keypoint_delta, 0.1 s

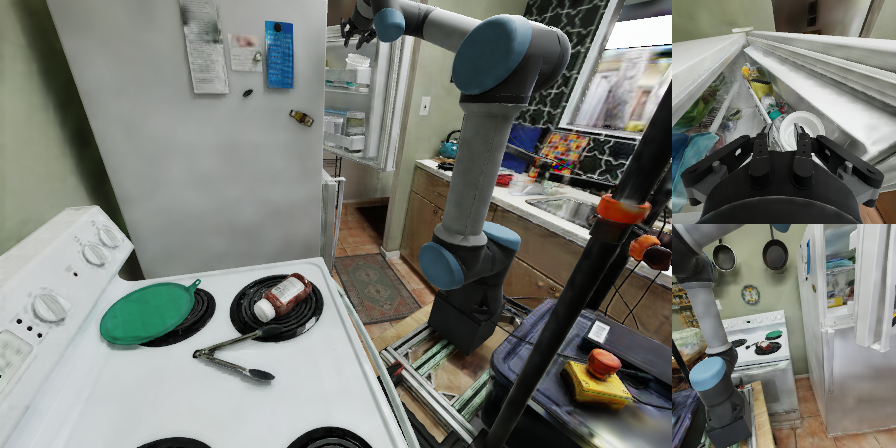R 53 -139 1148, -21 50 84, 98 10 18, 34. Camera 539, 3 46 89, 100 -5 0

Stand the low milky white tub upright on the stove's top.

R499501502495500498504501500
